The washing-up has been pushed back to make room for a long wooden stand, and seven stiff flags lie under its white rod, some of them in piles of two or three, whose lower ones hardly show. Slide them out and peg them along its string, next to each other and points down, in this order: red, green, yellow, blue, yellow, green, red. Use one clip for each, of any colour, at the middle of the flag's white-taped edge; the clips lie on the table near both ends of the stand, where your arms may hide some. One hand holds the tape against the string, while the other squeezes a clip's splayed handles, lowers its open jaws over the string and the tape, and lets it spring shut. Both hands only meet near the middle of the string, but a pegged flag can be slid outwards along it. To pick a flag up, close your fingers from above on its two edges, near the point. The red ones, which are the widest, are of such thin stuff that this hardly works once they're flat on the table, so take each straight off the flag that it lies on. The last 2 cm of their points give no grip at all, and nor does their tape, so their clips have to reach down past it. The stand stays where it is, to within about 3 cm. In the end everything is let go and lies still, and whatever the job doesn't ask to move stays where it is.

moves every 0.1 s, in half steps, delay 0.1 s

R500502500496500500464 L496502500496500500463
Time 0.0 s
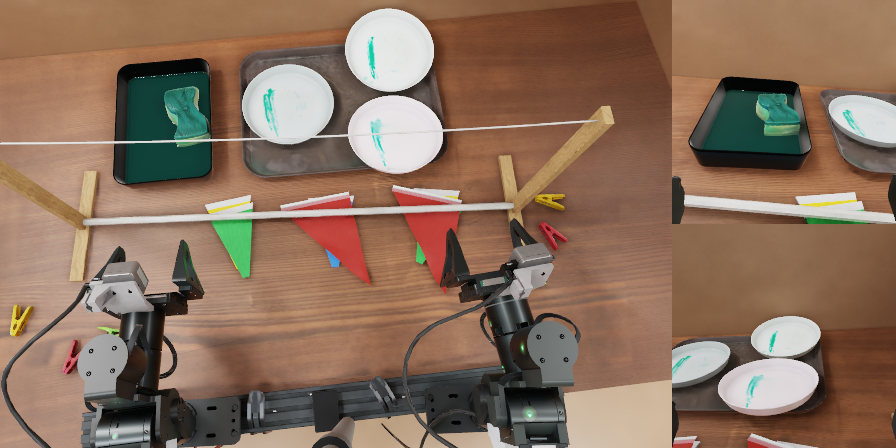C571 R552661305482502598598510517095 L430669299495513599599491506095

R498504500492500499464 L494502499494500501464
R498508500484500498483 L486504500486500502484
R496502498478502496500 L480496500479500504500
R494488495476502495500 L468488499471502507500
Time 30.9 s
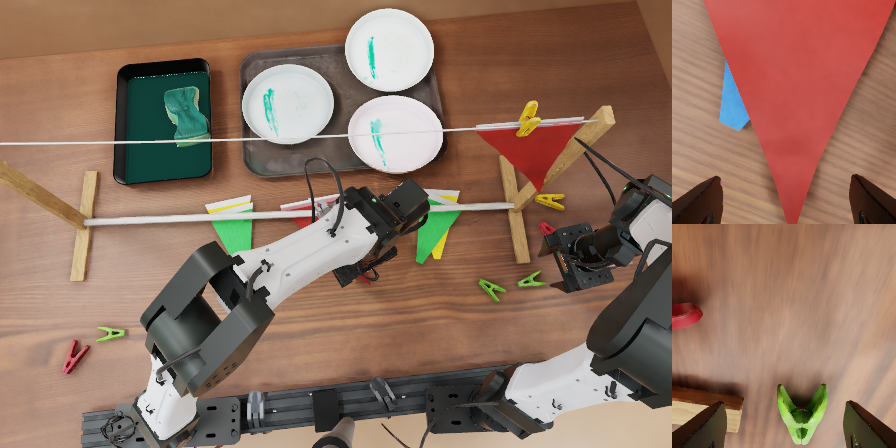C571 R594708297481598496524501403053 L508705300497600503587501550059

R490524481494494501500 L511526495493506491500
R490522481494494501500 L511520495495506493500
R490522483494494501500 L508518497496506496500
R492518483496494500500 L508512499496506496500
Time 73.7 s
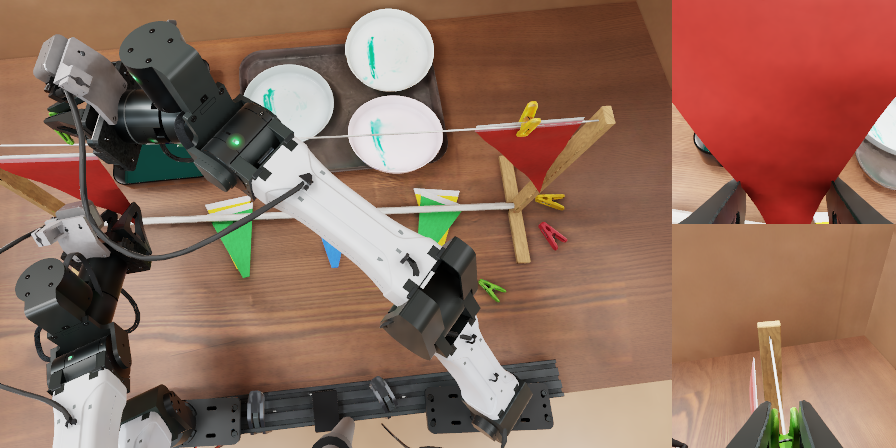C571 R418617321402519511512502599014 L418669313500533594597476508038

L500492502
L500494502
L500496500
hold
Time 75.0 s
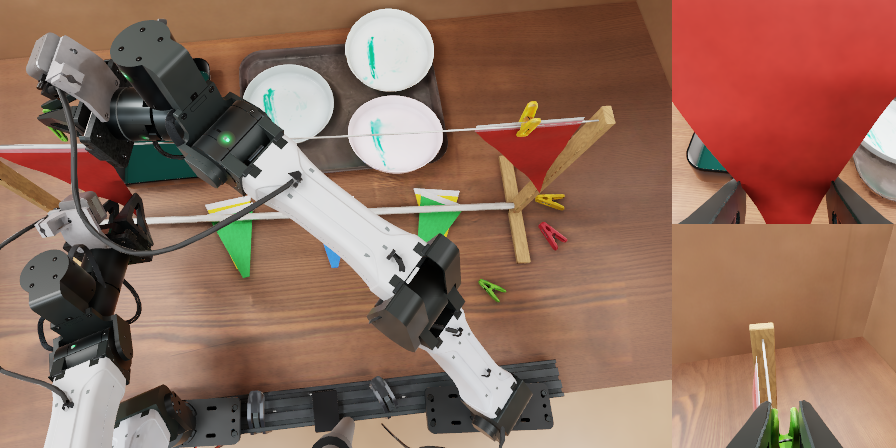C571 R414618323402519512512501599013 L419668317500530595597478506038

R479506490 L501508510499500506490
R485506492 L499508506
R489506491 L498508502
R493502491 L498506502
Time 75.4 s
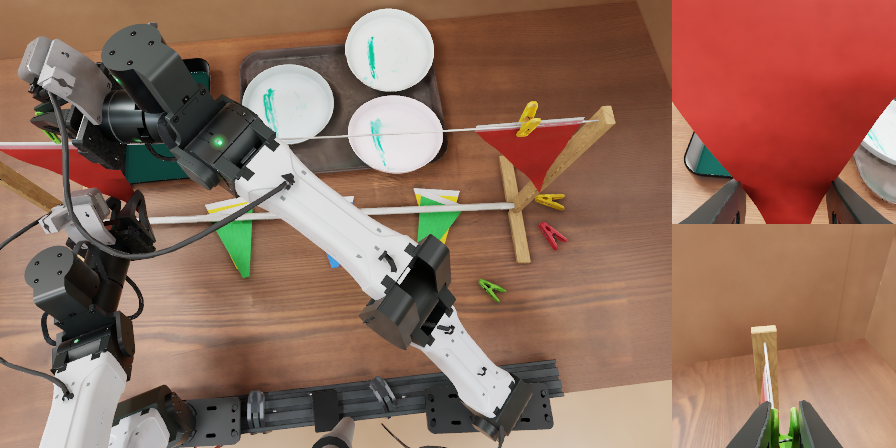C571 R412619323402518512512501599013 L419669319500530595598479506038

R495500491 L500506500
R493500491 L500506500
R493500489 L500504500
R495500491 L500504500
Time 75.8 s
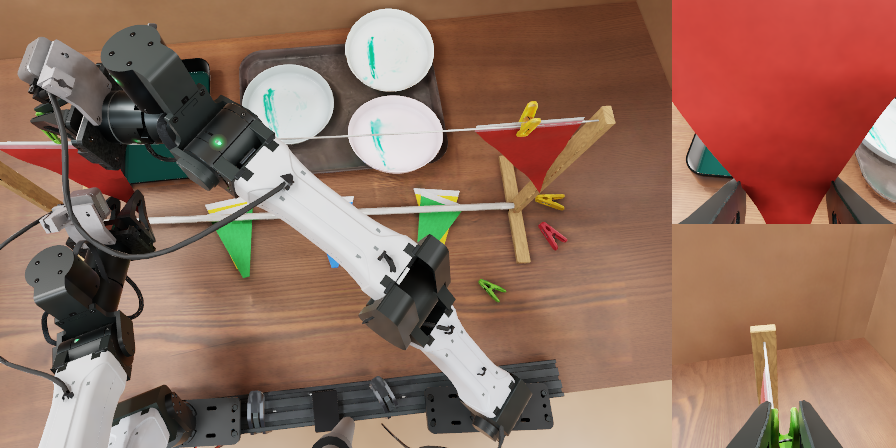C571 R412619322402519512512501599013 L419669319500530595598480507038

R496500496
hold
hold
hold
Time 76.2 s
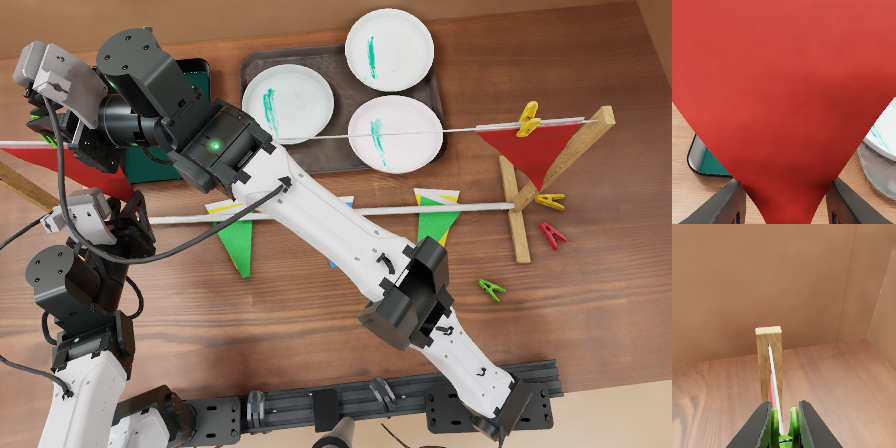C571 R411619322402518512512501599013 L419669319500530595598481506038

hold
R498504498
R496508498
R496512498
R494518497
R492524497
R492526495
R492526495
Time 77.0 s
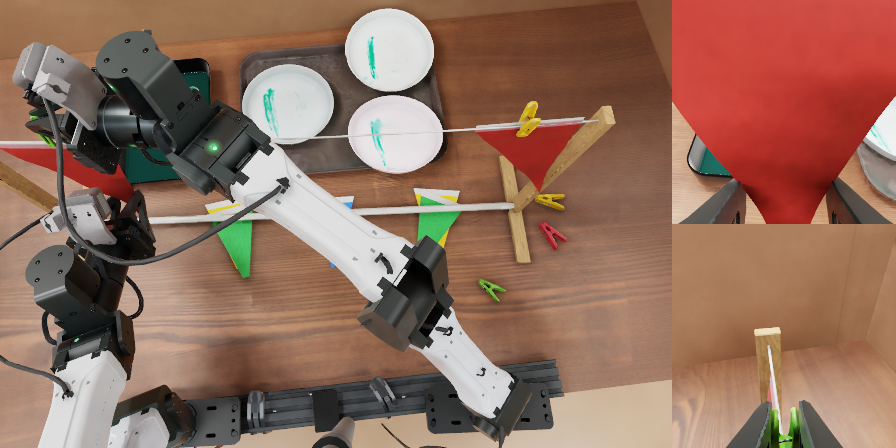C571 R411619322402517512512501599013 L419669319500530595598481506038

R492532497
R494530497
R494524497
R494526497
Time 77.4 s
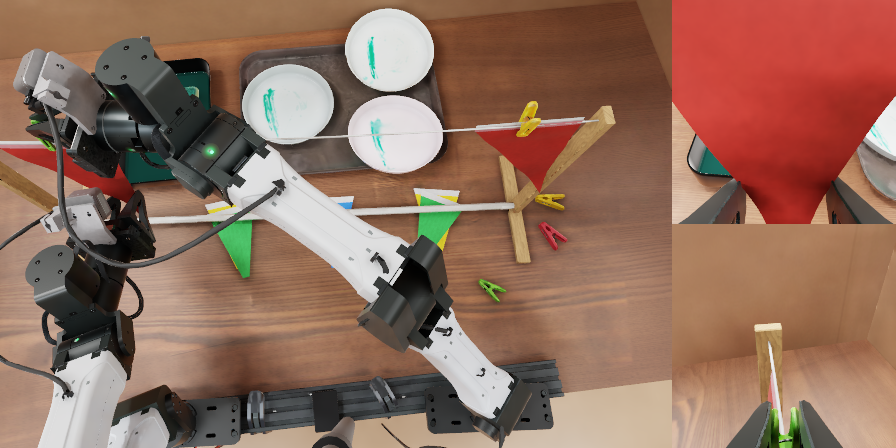C571 R410621321402518512512501599013 L419669319500530595598481506038

R492528497
R494530497
R492534497
R492534497
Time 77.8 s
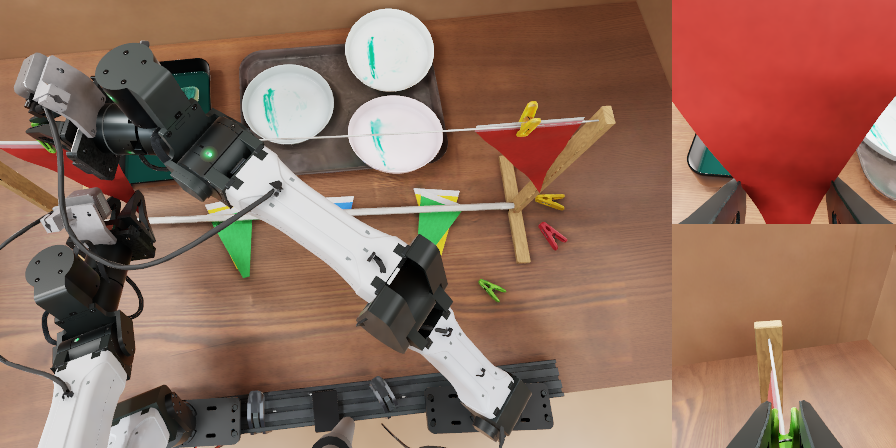C571 R409623321402517512512501599013 L419669319500530595598481506038

R492532497
R494528497
R496524498
R498524500
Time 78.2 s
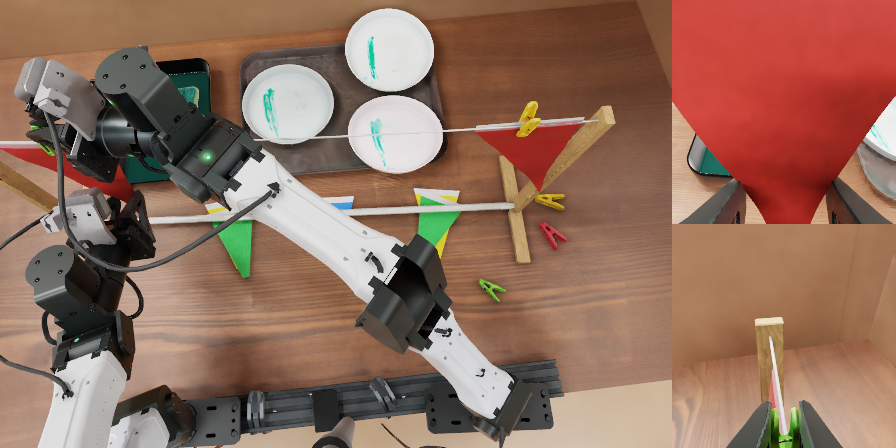C571 R408624321402517512512501599013 L419669319500530595598481506038

R496524500
R496524500
R498520498
R498514498
R500506498
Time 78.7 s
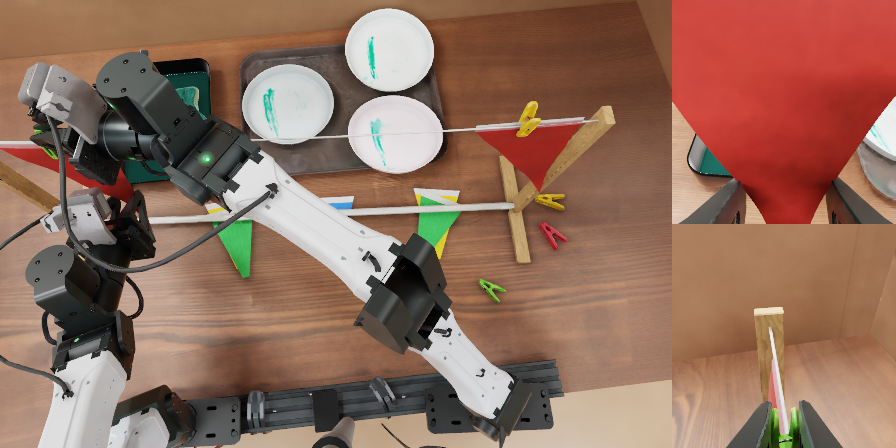C571 R408627321402518512512501599013 L419669319500530595598481506038

hold
hold
R500498496
R500498496
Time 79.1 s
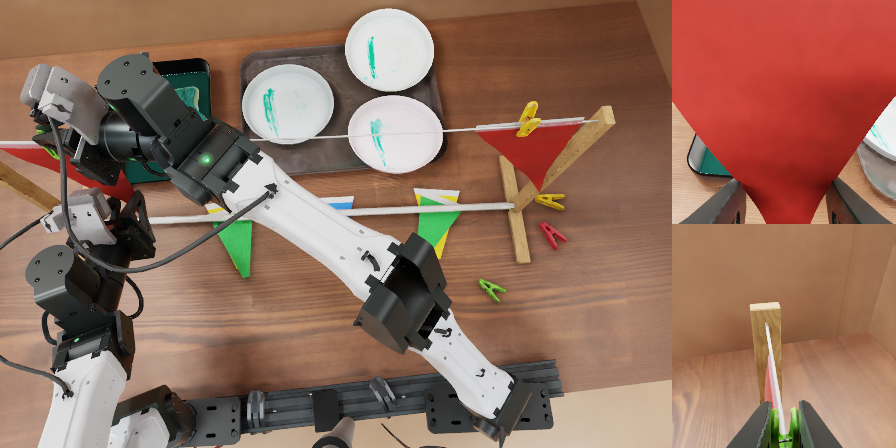C571 R408627322403519513513501599013 L419669319500530595598481506038

R500496496
R500496496
R500496496
R500496496
R500496496
R500496496500498500536
R500496496500498500536
R500496498502498502524
R502492500
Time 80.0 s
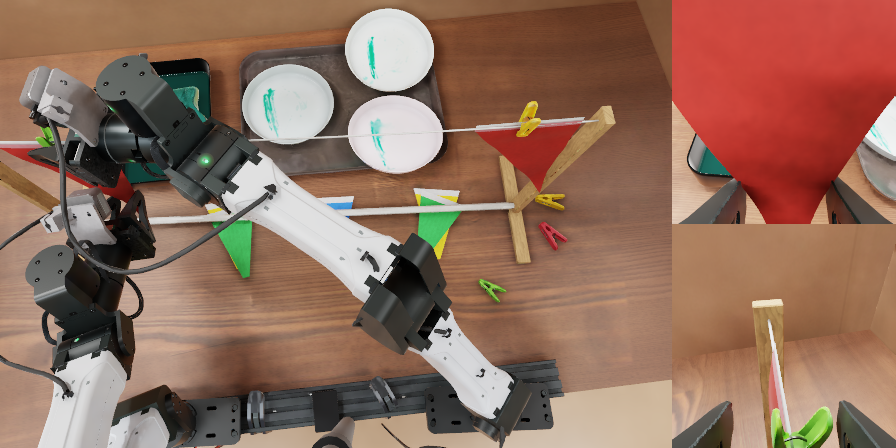C571 R408628321403520512512502599047 L419669319500530595598481506038

R504494504
R504488504
R506478505 L500502500500500500517
R510468505 L500502500500500500517
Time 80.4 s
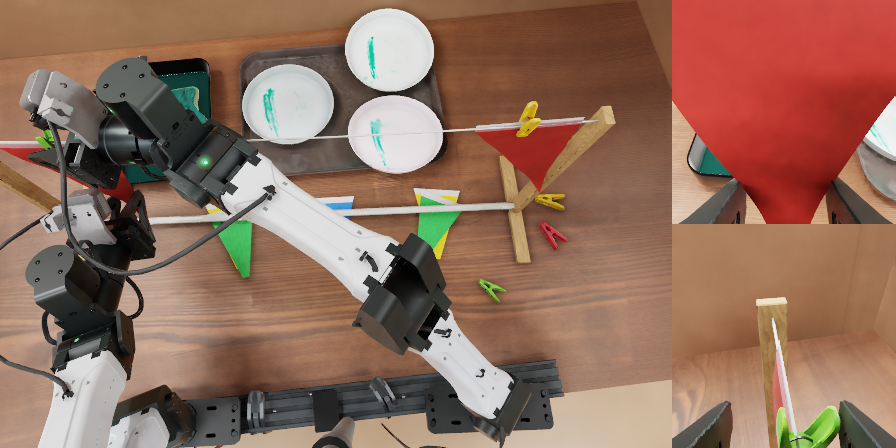C571 R407628321403519511512502599048 L419669319500530595598481506040

R512448505 L501502490500500500511
R515424506504502504500 L502502478
R528414499505502507500 L503502458
R537434492 L504502442
